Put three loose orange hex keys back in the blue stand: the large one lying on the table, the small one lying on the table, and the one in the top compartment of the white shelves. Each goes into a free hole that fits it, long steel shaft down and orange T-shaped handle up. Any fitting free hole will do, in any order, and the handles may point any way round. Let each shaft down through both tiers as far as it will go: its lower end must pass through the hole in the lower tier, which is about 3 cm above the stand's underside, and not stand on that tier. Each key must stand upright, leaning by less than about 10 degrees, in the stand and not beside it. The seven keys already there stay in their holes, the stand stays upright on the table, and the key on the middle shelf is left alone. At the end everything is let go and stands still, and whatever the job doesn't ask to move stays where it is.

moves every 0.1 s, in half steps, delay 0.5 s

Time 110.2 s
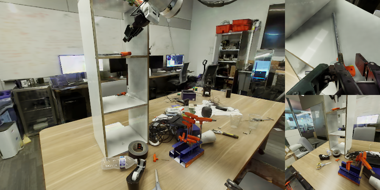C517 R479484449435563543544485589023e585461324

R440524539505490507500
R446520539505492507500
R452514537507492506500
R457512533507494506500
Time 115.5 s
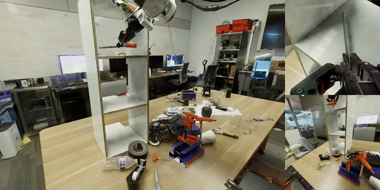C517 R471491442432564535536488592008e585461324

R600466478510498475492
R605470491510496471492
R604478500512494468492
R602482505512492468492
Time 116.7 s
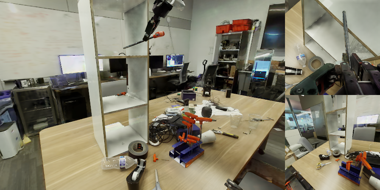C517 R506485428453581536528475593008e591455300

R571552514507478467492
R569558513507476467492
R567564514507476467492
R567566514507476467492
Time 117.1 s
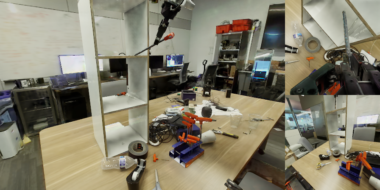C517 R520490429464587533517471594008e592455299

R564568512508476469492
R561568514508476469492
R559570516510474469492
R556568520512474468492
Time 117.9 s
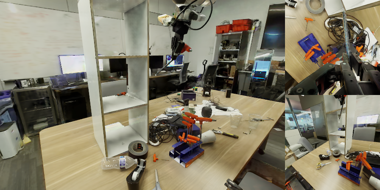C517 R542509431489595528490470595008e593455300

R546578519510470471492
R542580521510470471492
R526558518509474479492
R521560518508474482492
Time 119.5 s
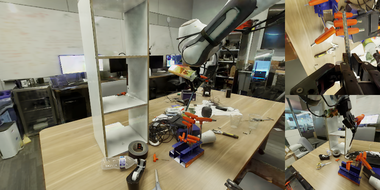C517 R574554434528589535443486581008e593455305

R500578506503472490492
R502586506505468490492
R495572504502472495492
R492578501500472496492
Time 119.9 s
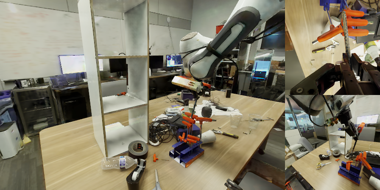C517 R578563434532587538435491575008e594456309

R492582501502470493492
R491588499502468493492
R486578497499472498492
R483574496498476501492
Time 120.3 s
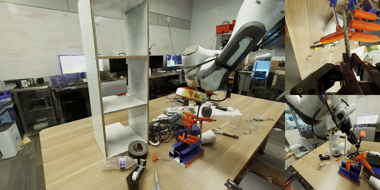C517 R583574434536584542427497568008e595457314

R480562497498476501492
R477556496498478501492
R475550496499480503492
R473544497500480504492
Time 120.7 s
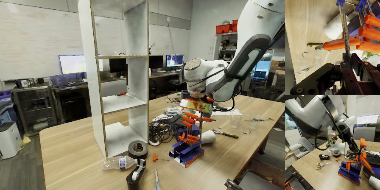C517 R587585434538581546420503560008e597458321

R471536498498482505492
R470534499498484505492
R468530499498484507492
R468530499498484507492
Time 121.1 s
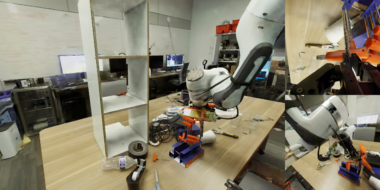C517 R589593433538579548417507555008e598461327

R468530501498484505492
R468528499496486508492
R466522500496488508492
R464518501496488508492
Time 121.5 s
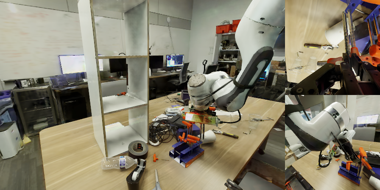C517 R591597433538578550415508552008e598462330

R464514501497488510492
R464512501497488510492
R464512501497490510492
R470510500498492507492
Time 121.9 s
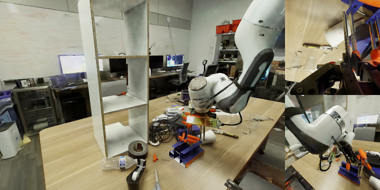C517 R591599432538578551414510550008e599463331

R480508499498494505492
R487504500
R494502500
hold
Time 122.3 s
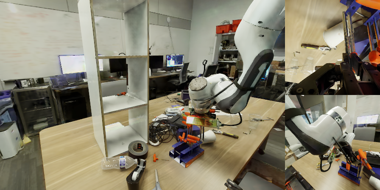C517 R590600433536578551413509548008e599463332

hold
hold
hold
R499502509
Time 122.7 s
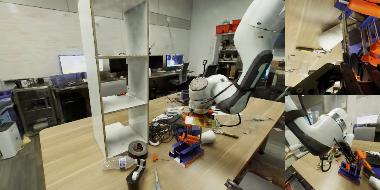C517 R587601433532580551411506545008e599463333

R498504518498500501492
R499508522
R499510522
R501514521494500500492
R503514520494500500492
R503512514494500500492
R504514511
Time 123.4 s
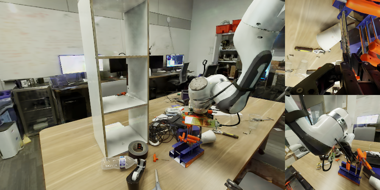C517 R586601434532580552411506545008e599464334

R505516507
R506512504
R505510502
R504506500
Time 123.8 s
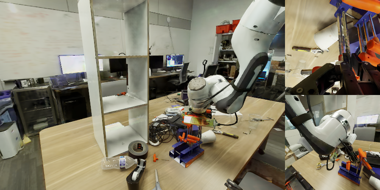C517 R586602437531580552411506545008e599465336

R504502500
R504502499
R504502499
R504502499
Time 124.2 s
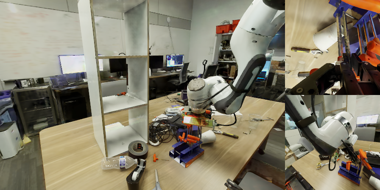C517 R586604438531580551411506545008e600466338

hold
hold
hold
hold
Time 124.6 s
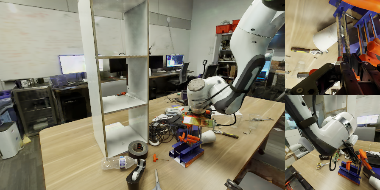C517 R586604439531580551411506545008e600467339

hold
R497500499
R497502497
R497504497
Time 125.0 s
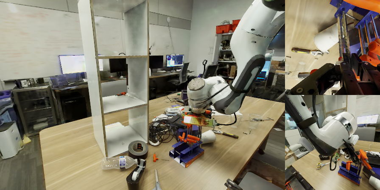C517 R587604439531581550411507545008e600467339

R497508497
R497512497
R497516497
R497512499
R499506503
R498504501
hold
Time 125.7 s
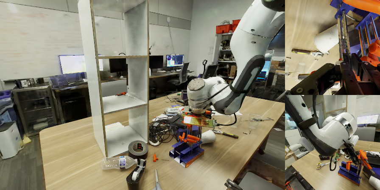C517 R587605438531581549411507545008e600467339

hold
hold
hold
hold
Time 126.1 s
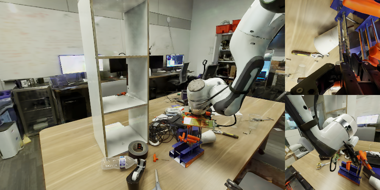C517 R587607438531582548411507545008e600468340

hold
hold
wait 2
R501502502
R501508502
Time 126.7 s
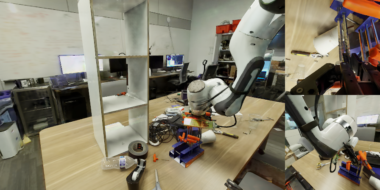C517 R587607438531582549411507545008e600468341

R503512501
R503516501
R504520500
R504520500
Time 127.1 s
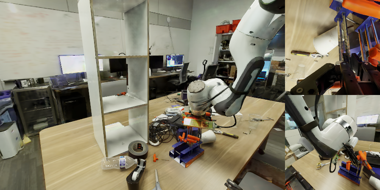C517 R587607438531581549411506545008e600468341

R505522502
R503522503
R503522503
R503522503
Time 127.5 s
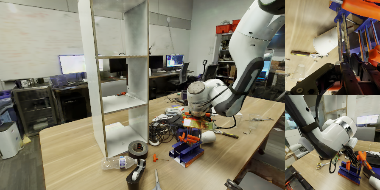C517 R586608438531581550411506545008e600468341

R505522502
R505518502
R505518502
R505518502
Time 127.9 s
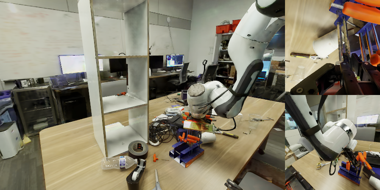C517 R587611437531581550411506545008e600470343

R505516502
R505516502
R505516502
R505514502
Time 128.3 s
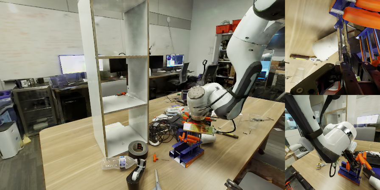C517 R587614437531581550411506545008e600471345

R505514502
R505514502
R505516502
R505520502
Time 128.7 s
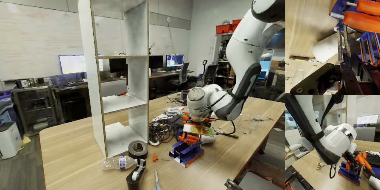C517 R587616437531581550411506545008e600472346

R505522502
R505524502
R505522502
R505522502
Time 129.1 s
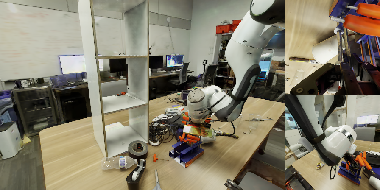C517 R587617437531581550411506545008e601473347

R505522502
R505520502
R505520502
R505520502
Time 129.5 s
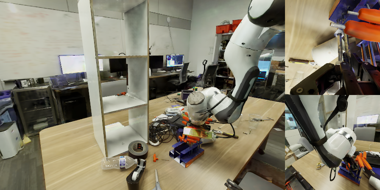C517 R587620437531581550411506545008e601474349

R505518502
R505518502
R505518502
R505514502
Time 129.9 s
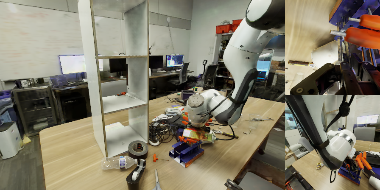C517 R587623437531581550411506545008e601476351

R505510502
R505508502
R505508502
R505508502
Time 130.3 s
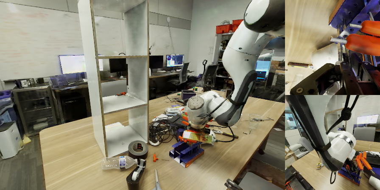C517 R587625436531581550411506545008e601477352

R505508502
R504508500
R504508500
R504508499
R502508499
R502504499498500501515
R502500499497500499515
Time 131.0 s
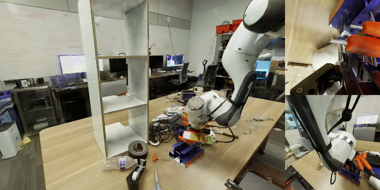C517 R587626437531581550411506545008e601478353

R502500499497500499515
R500498496498500501507
R498496494
R498494494
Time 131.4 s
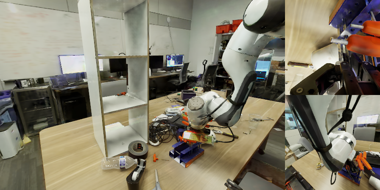C517 R587626437531581550411506545008e601478353

R498494494
R498494494
R498494494
R498494494
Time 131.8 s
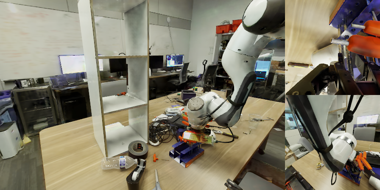C517 R588626437531581550411506545023e601478353

R498494494
R498494494
R498494494
R498494494
R500494494
R502496493
R502498493
R502500495
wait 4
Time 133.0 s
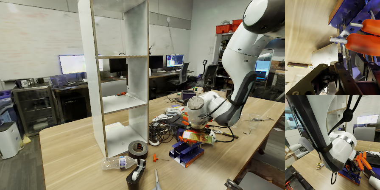C517 R587626437531581550411506545023e601478353

R489478483
R478454463
R461438453499496496500
R454426451498492494500
R443432468491480488500
R436442483486472484500
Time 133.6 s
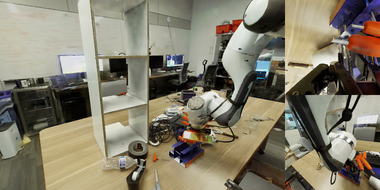C517 R587626436531581549411506545023e600477352

R429458499482464481500
R426470506480460480500
R424484509478458481500
R426492513478456481500
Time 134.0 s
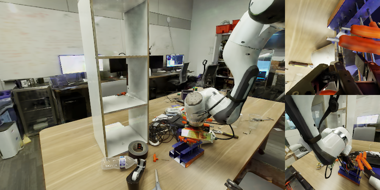C517 R581619431530582548410508543023e599472346

R426498513476456481500
R428506512476456481500
R429516509476456481500
R428524508476456481500
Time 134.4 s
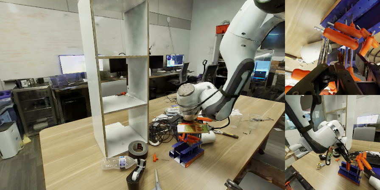C517 R570612429528585545405518524023e596468341

R429532505474456482500
R431536504472456483500
R434538505472458483500
R436540505472458483500
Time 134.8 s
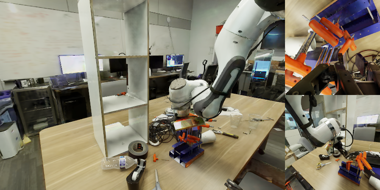C517 R558609428524589540404528495023e594469341

R436542507470458483500
R438542506470458483500
R438542506470458483500e478554555
R438544506470458483500e476558556
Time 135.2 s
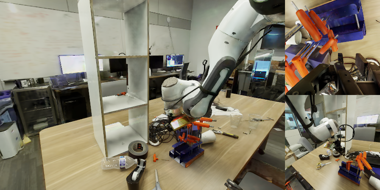C517 R550611426522591534410533472023e592471344

R440546505470458483500
R440546505470458483500
R441548507470458483500
R441548509470458483500
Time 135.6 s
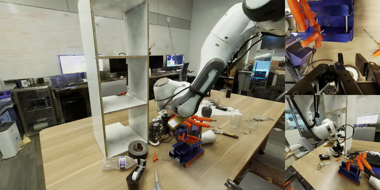C517 R541615425522594526422533447023e591475349

R441550509471460485500
R441552509471460485500
R445552508472462487500
R450550508476466488500
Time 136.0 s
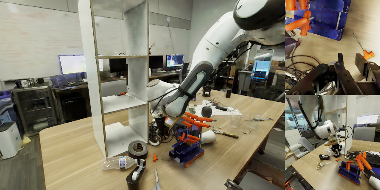C517 R533619423524595518439529426023e588480354

R457544510479472489500
R470534511486482490500
R476530511488486492500
R480526510489488493500
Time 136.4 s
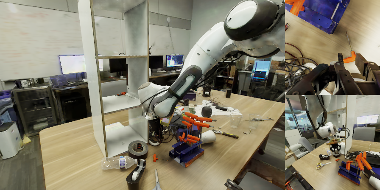C517 R526623422527596511460522411023e585488360

R480526510489490493500
R479526508489490493500
R479526506490490491500e468542512
R479526506490490491500e468542512
